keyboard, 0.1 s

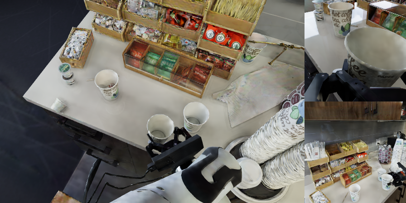R 20 745 284, -45 35 82, 88 1 48, 77. Camera 848, 0 88 47, 100 0 0

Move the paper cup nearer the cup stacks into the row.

> a3 w10 e1
